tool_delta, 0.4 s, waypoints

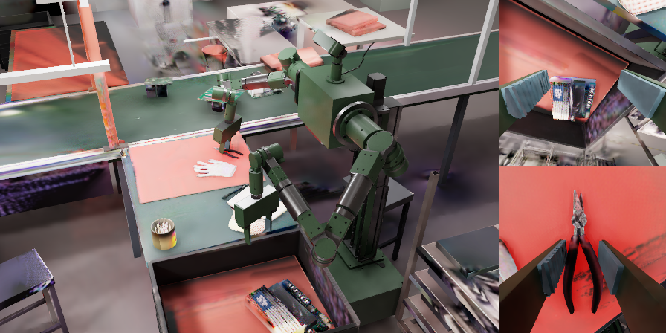R -114 1214 1916, -16 98 9, 53 1 84, 37. L 28 1113 1237, 4 100 -4, 73 0 68, 86. Camera 1233, 0 56 83, 100 0 0

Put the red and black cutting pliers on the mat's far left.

R506502469500500500463 L361424548500505503501
